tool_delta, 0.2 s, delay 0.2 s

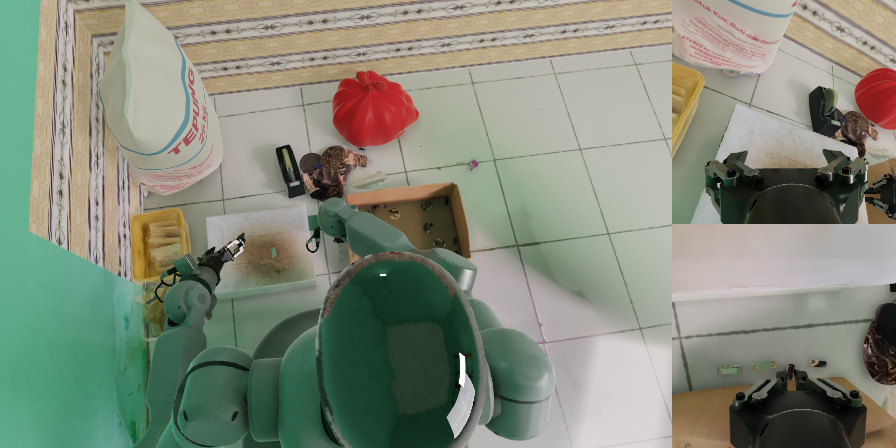R 38 1498 459, 6 98 17, -10 -16 98, 9. L -273 1305 373, 13 72 68, 86 -42 28, 97. Camera 1509, 1 95 31, 100 -2 0

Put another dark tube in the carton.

R500502499499500500491 L500500500500500500500
